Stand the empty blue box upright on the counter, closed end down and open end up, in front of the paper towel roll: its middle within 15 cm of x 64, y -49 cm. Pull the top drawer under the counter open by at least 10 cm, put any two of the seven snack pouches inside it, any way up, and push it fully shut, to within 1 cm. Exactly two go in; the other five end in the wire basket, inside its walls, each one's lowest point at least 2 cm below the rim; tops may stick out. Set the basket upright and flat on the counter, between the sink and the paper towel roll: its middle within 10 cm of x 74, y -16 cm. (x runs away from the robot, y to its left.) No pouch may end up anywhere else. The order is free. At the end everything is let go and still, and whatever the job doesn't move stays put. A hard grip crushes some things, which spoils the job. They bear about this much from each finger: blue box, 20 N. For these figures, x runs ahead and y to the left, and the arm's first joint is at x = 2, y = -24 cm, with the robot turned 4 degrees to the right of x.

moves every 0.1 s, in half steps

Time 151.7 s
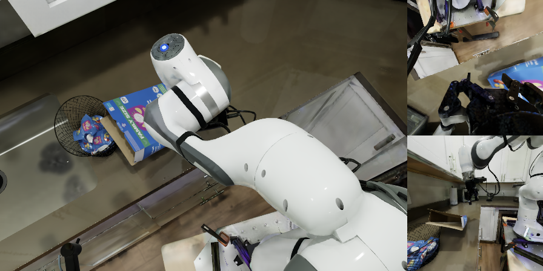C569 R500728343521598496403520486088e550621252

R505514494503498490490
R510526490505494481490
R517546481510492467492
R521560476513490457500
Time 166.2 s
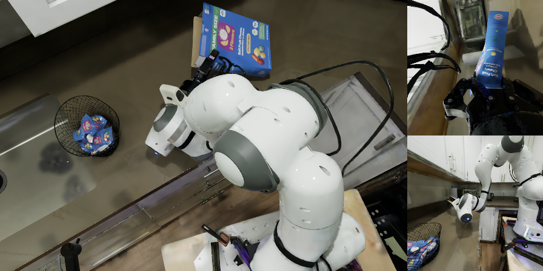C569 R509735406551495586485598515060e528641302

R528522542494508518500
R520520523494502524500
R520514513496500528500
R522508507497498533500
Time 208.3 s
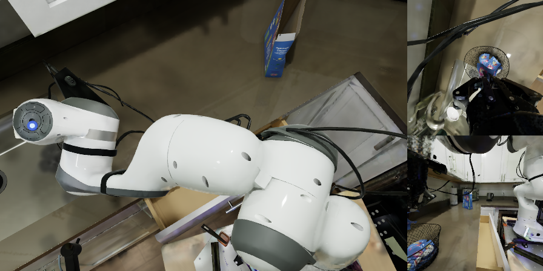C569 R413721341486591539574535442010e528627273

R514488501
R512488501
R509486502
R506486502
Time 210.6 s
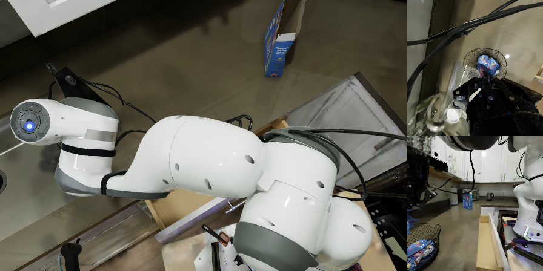C569 R415719341489591539572535440010e529627272

R545504474499534507491
R562504462500544510491
R578500454500550510491
R588498449501552511491
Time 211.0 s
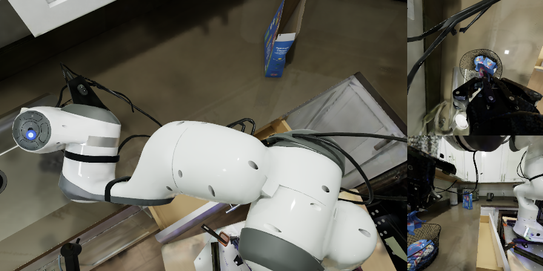C569 R420721337493591540557536426010e531626270

R593496448501554511491
R594496447501554511491
R596498448501554511491
R594500447500554513491
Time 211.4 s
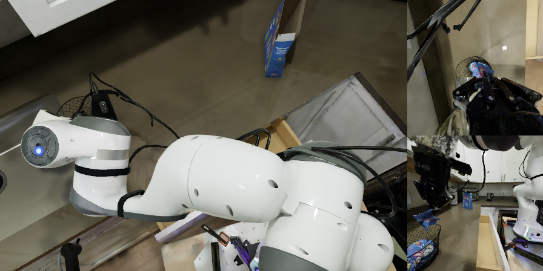C569 R430721332500591541533539414010e537624264

R593502445500554513491
R592504443499554512491
R592504440497554513491
R591504439497554513491
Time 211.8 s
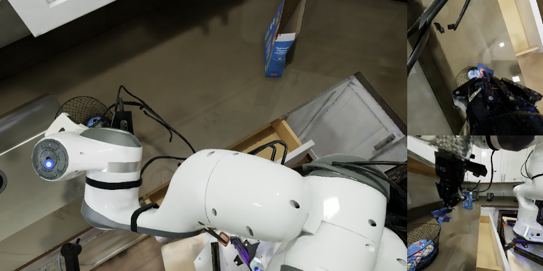C569 R440721326505591541506540409010e543622259

R591504441497556513491
R591504441497556513491
R591506441497556513491
R590506443499556512491
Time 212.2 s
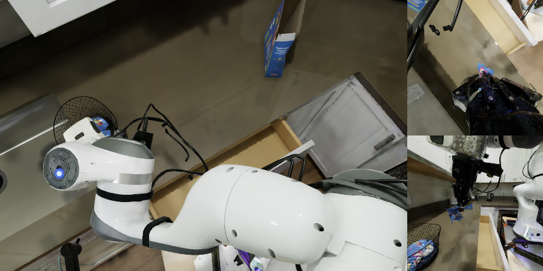C569 R450722319511592537479539410010e549621253

R592512443499556512491
R595516442496556512491
R599528440494554511491
R601536442493552509491
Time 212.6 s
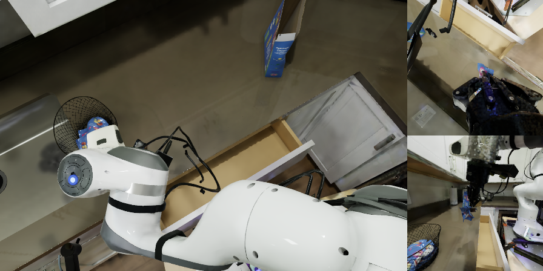C569 R460724312515594531453535419010e555622248

R585532452494540508491
R584538454494536508491
R585544452494538508491
R581546454492536507491
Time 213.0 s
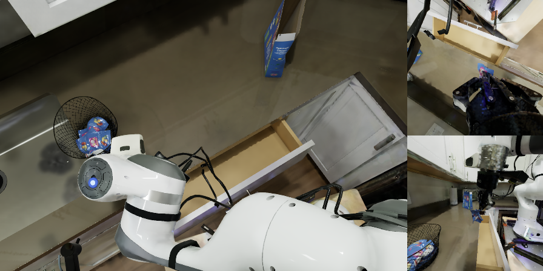C569 R470729306518595524438530428010e561622243

R585550452492538507491
R585552452491538508491
R583550455493536509491
R577560459493534509491
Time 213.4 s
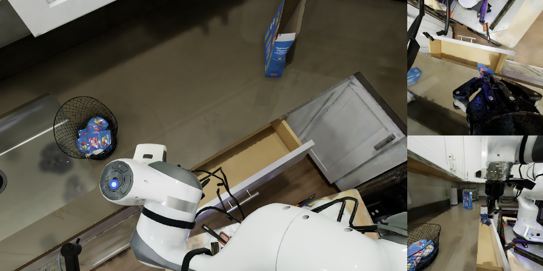C569 R480736299521597516426526438010e565624239

R571570464494532511491
R559570472497528510491
R543582483498522509491
R529590489498514509491
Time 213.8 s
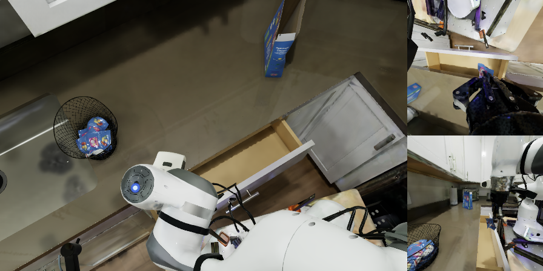C569 R487745295520597512419523446010e567624238

R516600495499510507491
R510606500499508504491
R506610502499506504491
R505612506
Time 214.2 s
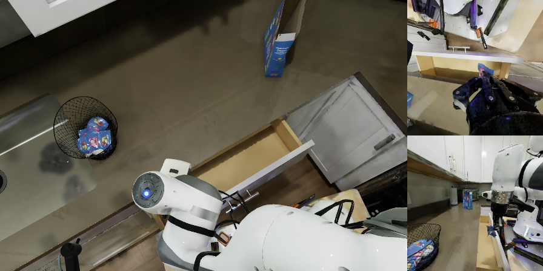C569 R487758294518598511417521448009e561623242

R507612511
R507610511
R505610509
R505610506
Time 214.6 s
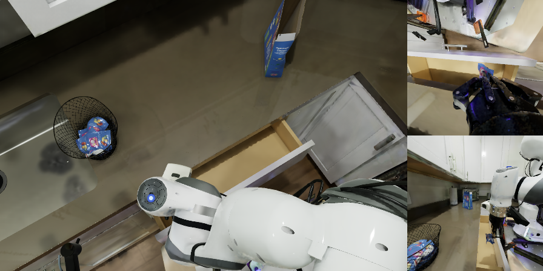C569 R488771296518598512417522448009e548622253

R501606506
R496602505
R488592509493504502491
R481584511493504502491
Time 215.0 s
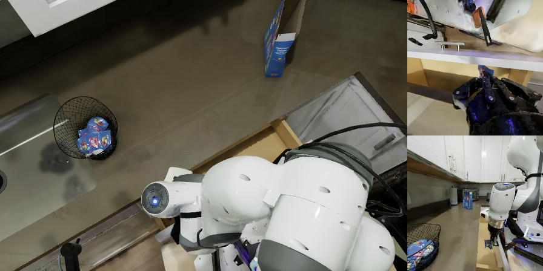C569 R488784299519597514418524448009e536624267

R482562507492506504491
R485554506494506505491
R488548506494504505491
R491542505496504505491
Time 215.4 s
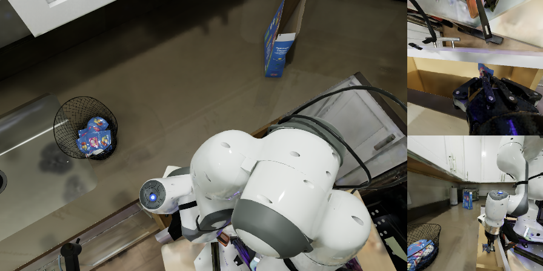C569 R486791301520597513417523449009e530628279

R492536501495502504491
R492532497495502504491
R492528494496502505491
R492524494496502505491
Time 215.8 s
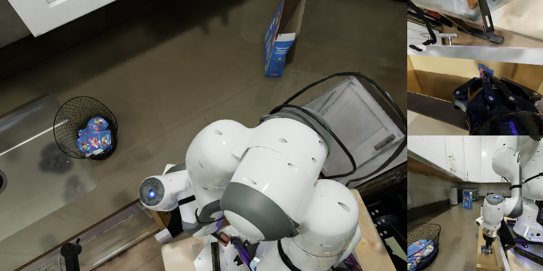C569 R485795303520597512417524449009e527631284

R493524492496502505491
R493524492496502505491
R493522492496502505491
R496516489496502505491
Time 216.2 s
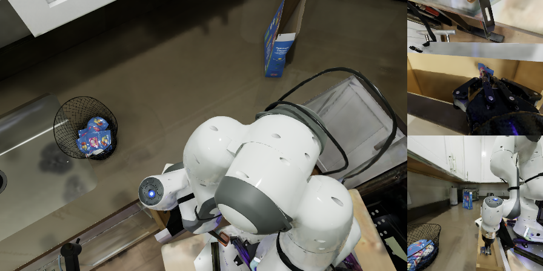C569 R484797304520597513417524449009e525633286

R498516486494502505491
R498516486494502505491
R498516486494502505491
R498516486494502505491
R499516484494502505491
R499516484494502505491
R499516484494502505491
R499516484494502505540
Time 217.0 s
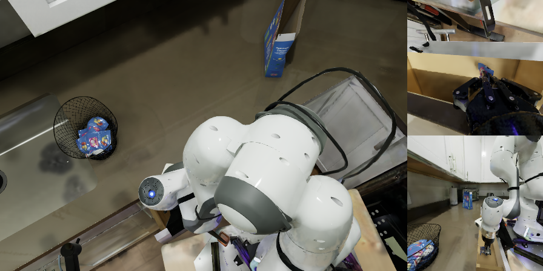C569 R484797305519597514417524449010e525633286

R499516484494502505540
R501516483492502504540
R502514481495502504540
R501508486495502504530
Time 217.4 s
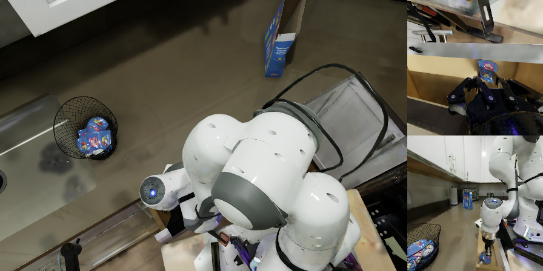C569 R484799303519598511417522449044e524634288

R499500492498500503521
R500496497499500502512
R503494500
R503494500
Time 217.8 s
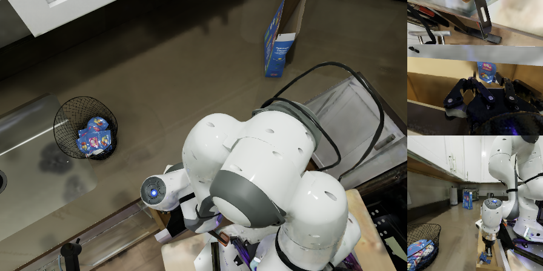C569 R484800303518598510416521449060e524634288

R503494500
R503494500
R503494500
R503494500
R503494500
R503494500
R503496500
R503496500
hold
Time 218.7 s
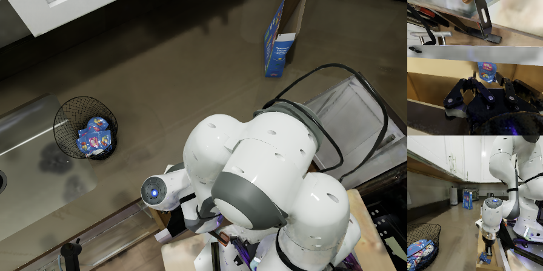C569 R484799303518598510416521450060e524634287

hold
hold
hold
hold
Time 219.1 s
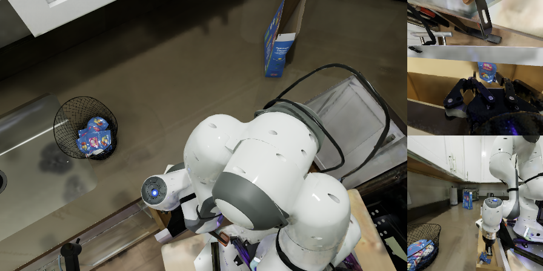C569 R484799303518598510416520449060e525634287

hold
hold
R498474499
R496446499
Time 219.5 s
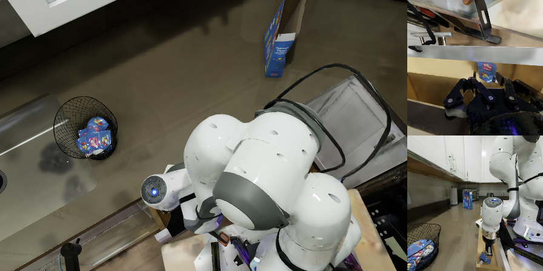C569 R483798302517598509416519449060e526633286

R496406502
R501374506505498496500
R507354508508498496500
R511344509511498496500
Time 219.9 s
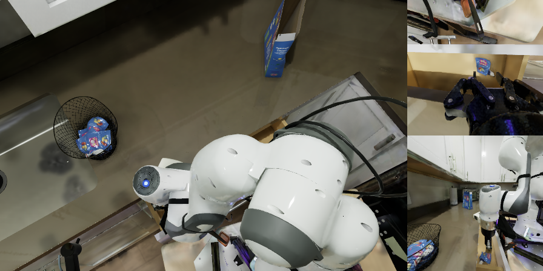C569 R480783302517598506415517450060e534626272

R516360477509498495460
R517376445509498492460
R518418415506498489460
R516452401503498490460
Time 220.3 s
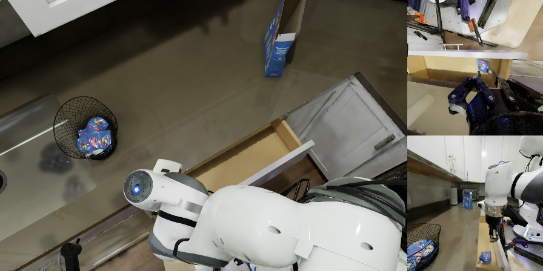C569 R482767295520598508416521450032e546622250

R516476398503498490463
R512490426501500493474
R508492425501504493483
R507494419502506491493
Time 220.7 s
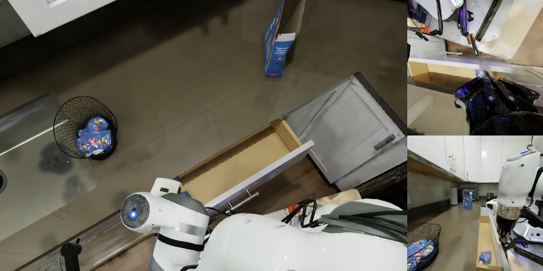C569 R484766283523597509418524448001e551622243

R505494405500508490500
R502492423502506491500
R503498421502506491500
R502504418502506491500
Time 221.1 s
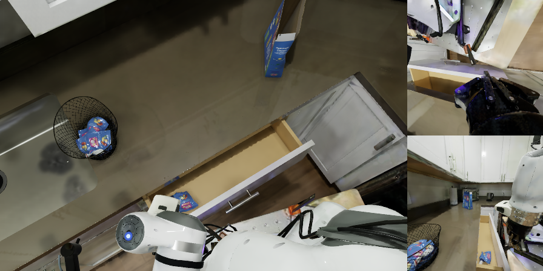C569 R485767272526596508419527448001e552623241

R501506420501508493500
R499524436501506493500
R499540456499506494500
R498554470499506494500
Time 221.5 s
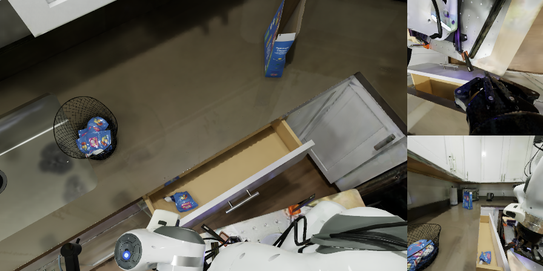C569 R486769265529595509419529448001e551623241

R492562481500506497500
R486564489
R483560492499506502500
R482548491
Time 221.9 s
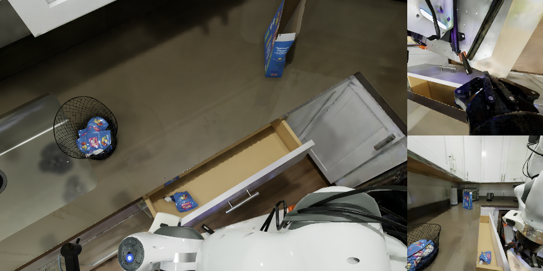C569 R487777265529595509419530449001e543623248

R481540493500504503500
R478532496
R475528496503504502500
R476522494
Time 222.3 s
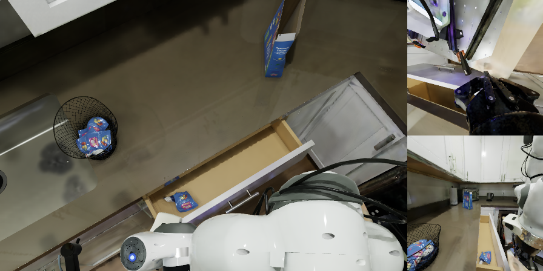C569 R487781266529595511420530449001e538623254

R474520495502504504500
R472520496
R471522498502504504500
R471522498
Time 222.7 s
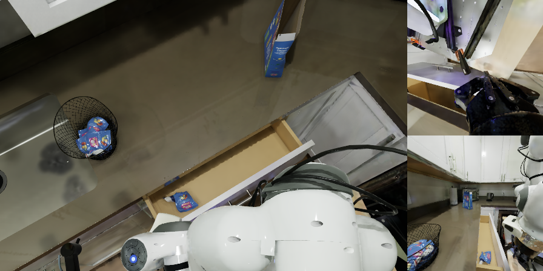C569 R486783267528595513420530449001e535624257

R474518495
R476514494
R476510494
R478508496
